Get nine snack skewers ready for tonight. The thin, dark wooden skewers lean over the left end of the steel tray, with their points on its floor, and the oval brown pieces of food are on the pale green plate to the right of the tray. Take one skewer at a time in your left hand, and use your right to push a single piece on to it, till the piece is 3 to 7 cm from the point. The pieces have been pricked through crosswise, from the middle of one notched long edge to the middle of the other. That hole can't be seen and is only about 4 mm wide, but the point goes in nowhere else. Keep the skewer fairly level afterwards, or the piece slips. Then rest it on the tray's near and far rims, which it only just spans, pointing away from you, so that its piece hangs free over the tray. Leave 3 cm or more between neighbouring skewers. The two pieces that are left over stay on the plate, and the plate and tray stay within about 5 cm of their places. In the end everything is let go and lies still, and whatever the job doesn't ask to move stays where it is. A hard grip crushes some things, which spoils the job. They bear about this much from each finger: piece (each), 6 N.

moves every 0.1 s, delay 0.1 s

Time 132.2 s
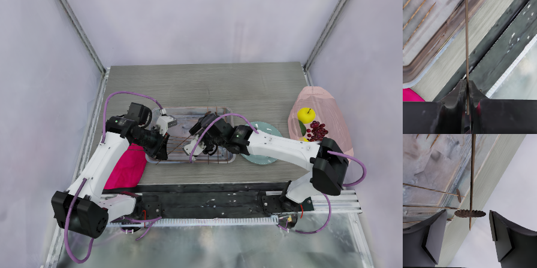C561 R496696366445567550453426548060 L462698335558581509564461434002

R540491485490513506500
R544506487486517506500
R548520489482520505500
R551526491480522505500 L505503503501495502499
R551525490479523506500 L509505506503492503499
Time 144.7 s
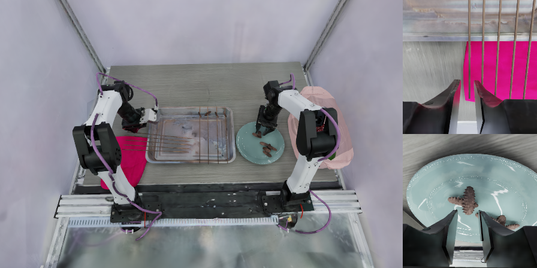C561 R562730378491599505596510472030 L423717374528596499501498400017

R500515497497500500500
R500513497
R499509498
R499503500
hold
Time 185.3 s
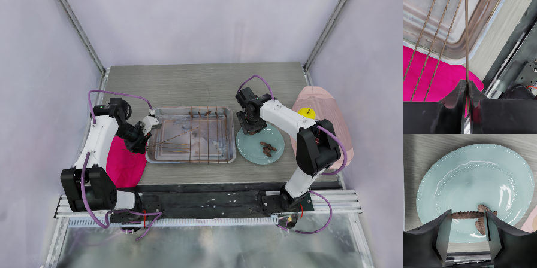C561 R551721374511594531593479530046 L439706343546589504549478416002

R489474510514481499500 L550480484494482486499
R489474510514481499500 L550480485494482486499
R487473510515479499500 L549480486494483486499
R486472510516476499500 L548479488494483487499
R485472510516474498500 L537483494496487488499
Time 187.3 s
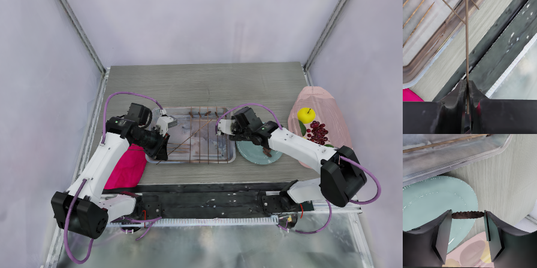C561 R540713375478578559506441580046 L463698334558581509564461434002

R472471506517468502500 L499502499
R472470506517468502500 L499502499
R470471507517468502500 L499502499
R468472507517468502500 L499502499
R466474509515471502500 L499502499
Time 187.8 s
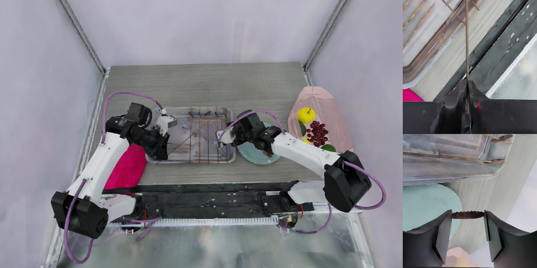C561 R534712375463574556476434571046 L463697334558581509564461434002

R466476509514475503500 L499501499
R467478510513479504500
R469480509511482504500
R475479508510487506500
R476477507509488507500
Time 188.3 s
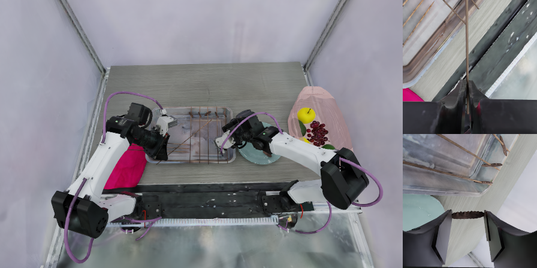C561 R528713376455573552457431559046 L463698334558581508564461434002

R475476507509489507500
R475478507508489507500
R474479507508489506500
R473477507508489507500
R475474507508490508500
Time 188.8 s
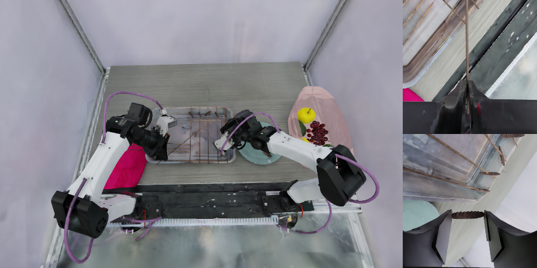C561 R526714377453573550451431554046 L463698334558581508564461434002

R477472507508492508500
R479470507508493509500
R480470507508494509500
R481471508507495509500
R481471507507495509500
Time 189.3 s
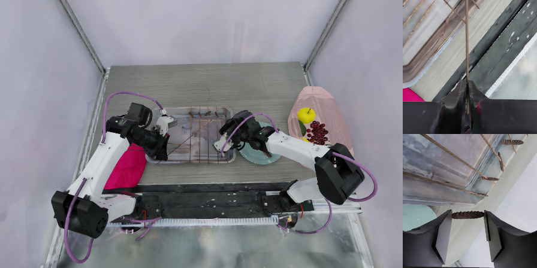C561 R524714377451572549449431551046 L462698334558581508564461434002

R483473507506496508500
R487477506506497507500
R493484503504498505500
R498492501502499502500
R501495499
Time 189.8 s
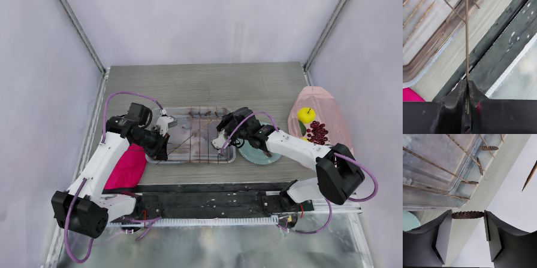C561 R519708379444566550452425545046 L462698334558581508564461434002

R502498500
R502500500
R502501500
R502502500
R502502500
R502502500
R502502500
R502502500
R502502499
R502502500
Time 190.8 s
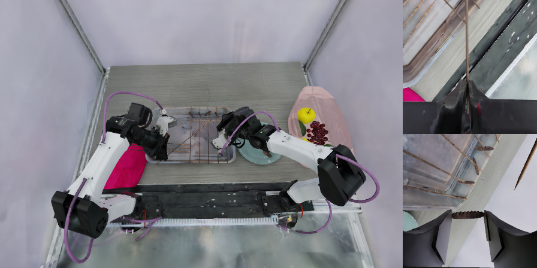C561 R519707379443565550453424544046 L462698334558581508564461434002

R502502500
R502501500
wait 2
R491492502500502500500
R481484503500504500500
R471476504500505501500
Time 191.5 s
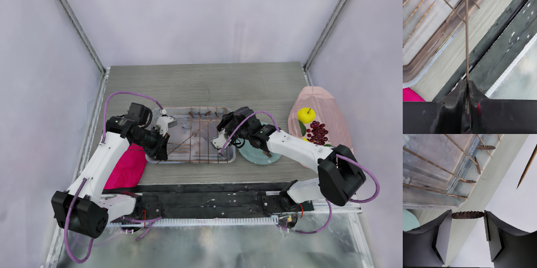C561 R518706379444565551452424544046 L462698334558581508564461434002

R468479504498507500500
R480495502496507499500
R491505501495506497500
R501513499495505497500
R502514499495503497500
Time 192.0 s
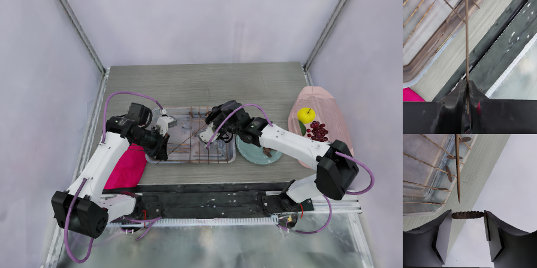C561 R508695380444562554455422544046 L462698334558581508564461434002

R500512499496502498500
R499510500497502499500
R498509500497502499500
R498509500497501500500
R498508500
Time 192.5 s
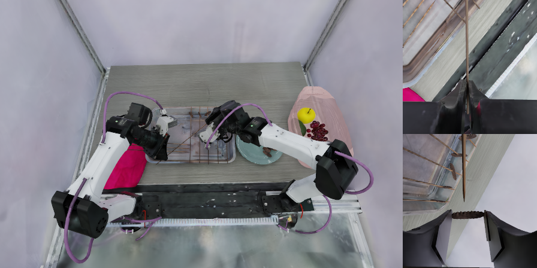C561 R509697380446564554455424546046 L462698334558581508564461434002

R499505499
R499502499
hold
hold
R498501498
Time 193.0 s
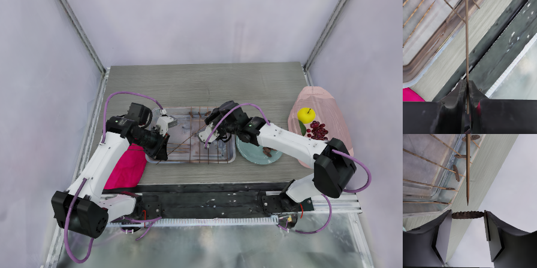C561 R509698380446565553455424548046 L462698334558581508564461434002

R497501496500499500500
R495501494500498500500
R496501494
R496501495501498500500
R497501495
R496501495501498499500
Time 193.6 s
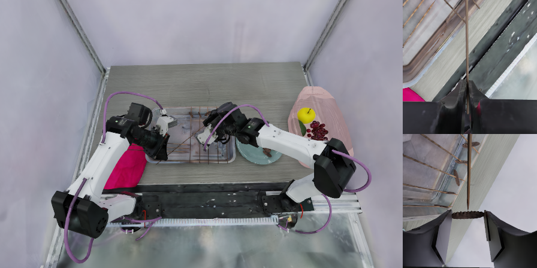C561 R507698378445565552454424547046 L462698334558581508564461434002

R496501494500498500500
R496501494500497500500
R496501493
R497501495
R496501494
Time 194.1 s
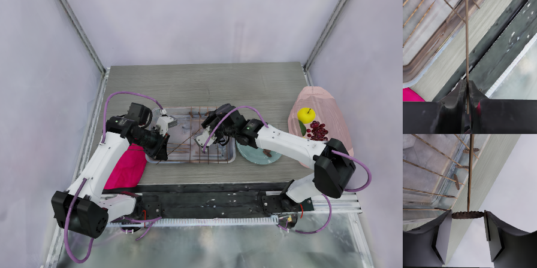C561 R505698376444565551453424546046 L462698334558581508564461434002

R496501494
R496501494501502500500
R495501493
R495501494500503500500
R494501494
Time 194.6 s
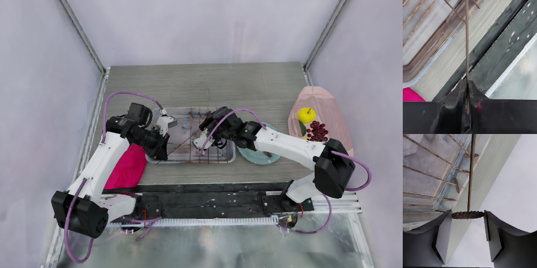C561 R503698374444565551453424545046 L462698334558581508564461434002

R495501495
R494499495500502500500
R493498495
R492498494
R492499494
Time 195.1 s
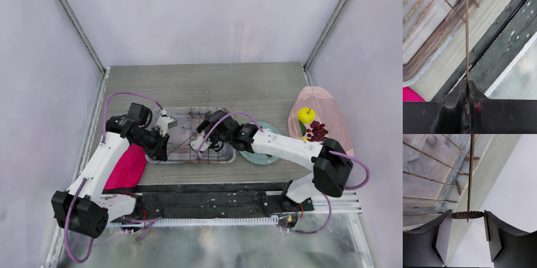C561 R501699372446565552454424546046 L462698334558581508564461434002

R492498494
R492498494500502500500
R492498494
R492498493
R493498494
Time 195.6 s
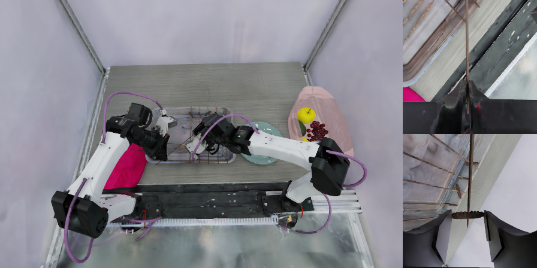C561 R498699369446565553454424547046 L462698334558581508564461434002

R495498495
R497499497
hold
hold
hold
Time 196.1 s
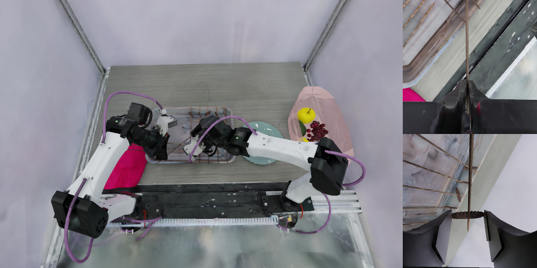C561 R496698368446565553455424547046 L462698334558581509564462434002

hold
R501500500500501500515
R501499500500501500515
R504496497500500500512
R507492495
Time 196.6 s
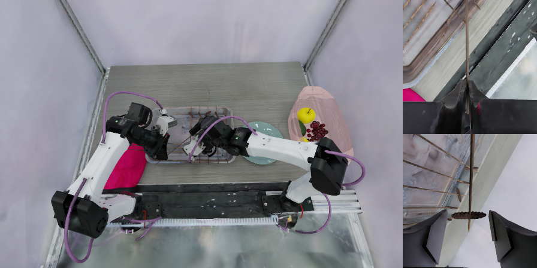C561 R496698367446566553455425547060 L462698335558581509564462434002

R514487490499502501500 L501502501501497501499
R521481486499503502500 L502504503502494502499
R531482485495508505500 L504508509504487505499
R538491487491513506500 L504512514506480507499
R544506489487517507500 L504517517507475509499
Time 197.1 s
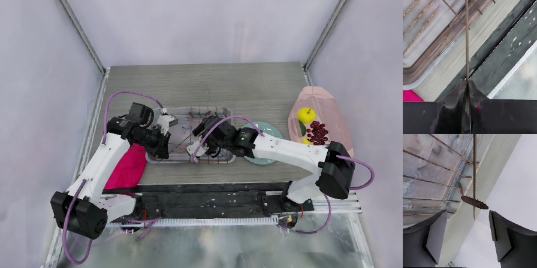C561 R500693364446565553458425551060 L464698336556582513567464435002

R547520491483520506500 L503518521508471510499
R552528492481521505500 L503518526510469511499
R550527492480522506500 L502517528511467511499
R548525490480521508500 L501517530511466511499
R547524489480521509500 L500516531512465511499
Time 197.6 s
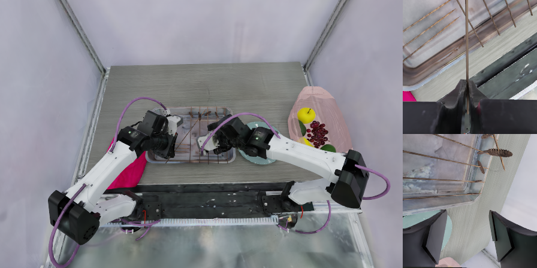C561 R515696362453570554479432570060 L468704340541585533585478452002

R546525488480520509500 L499517531512464511499
R545525487480520509500 L499519530512464511499
R543526485479519509500 L497521528512466511499
R543526484479519509500 L495521527512467511499
R542526484479519509500 L494525522509473509499
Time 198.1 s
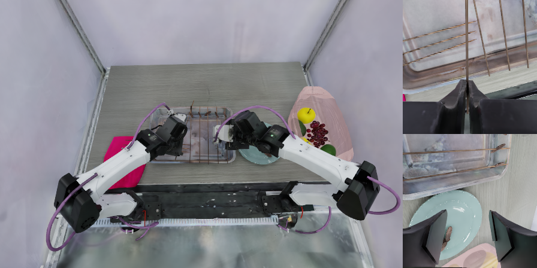C561 R531701361459576551507447584060 L472709348517585550598493480002

R541526483479519509500 L493529516507478507499
R540526482479518509500 L493532510505485504499
R540526481479518510500 L493534505503490503499
R539526480479517510500 L495529503501493503499
R535525480479516510500 L496523503501494502499
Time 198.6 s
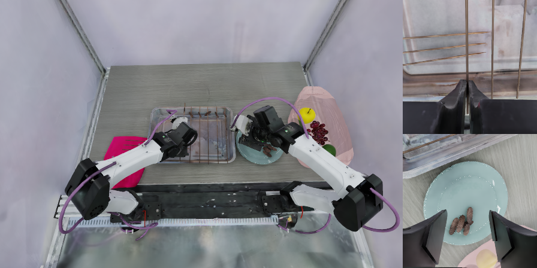C561 R547706360465581546536467587060 L472720351503585553600499496002

R523521481483510508500 L496515504501495502499
R518520481485508508500 L495512502501496502499
R515520481486507508500 L494510501501496503499
R516520482486507507500 L493510500500497503499
R515519484488507506500 L492510499500497503499
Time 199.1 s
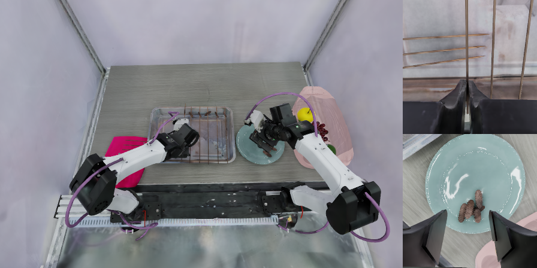C561 R557710358465585540554483583060 L474724351502585552600499498002

R508517484490503505500 L492509499500497503499
R506517485490502505500 L493508499500497503499
R506516485490502505500 L492509498500497503499
R508516486490503504500 L492508498500497503499
R508515486491503504500 L492507499501497502499
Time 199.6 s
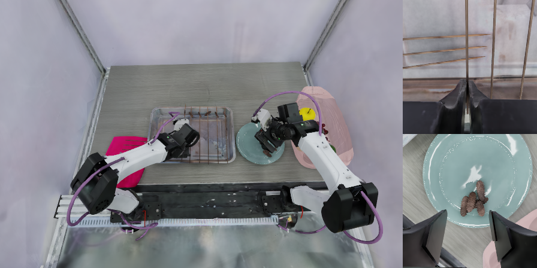C561 R562712357465586537561491579060 L474725351502585552600499499002

R507515486491502504500 L493506499501498502499
R504514487493501504500 L494504500501498502499
R501513487494500504500 L496500502502498502499
R499511488495498503500 L498498503
R499511488495498503500 L498499502
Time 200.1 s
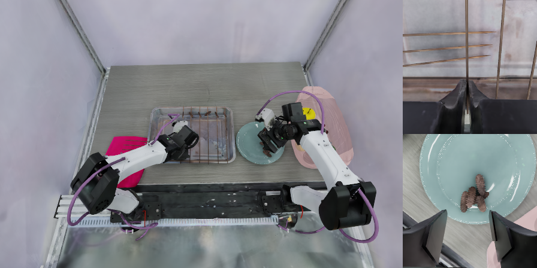C561 R564713357465587535565495576060 L472727351500586552600500500002

R499511488495498503500
R499511488495498503500
R499510489496498502500
R499506493497498501500
R499502497
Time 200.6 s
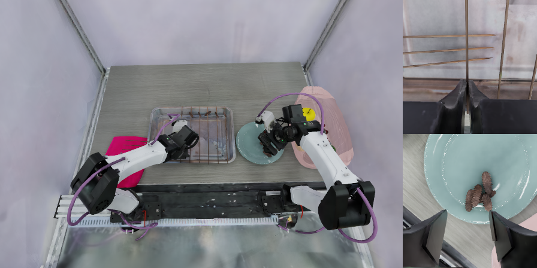C561 R564715354463587532564500577060 L471727351498585553600501502002

hold
hold
hold
hold
R500502502499500498481 L501500500499501500517
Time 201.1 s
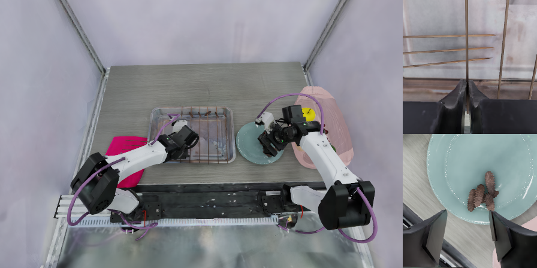C561 R564716354462587531563500578060 L471727351498585553600501502002

R500503504498500497481 L501501500499501500517
R500505507496500494485 L501500500499501500514
R501505510496501492500
R500503514496500490500 L501493500
R500500518497501489500 L501488500
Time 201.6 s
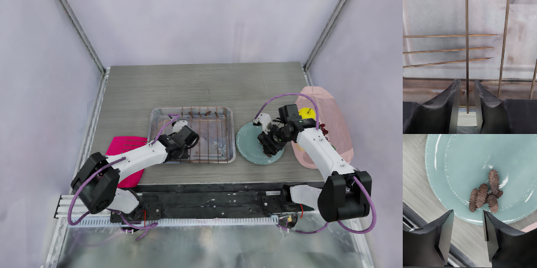C561 R564720353465591523562504578041 L471727351498585553600501502017

R501499520497501488500 L501478500
R502501519496502487500 L502468500
R502502518495502486500 L500466501500502499500
R502502517495502486500 L497468499500504499500
R502502517495502486500 L487476500499511501500
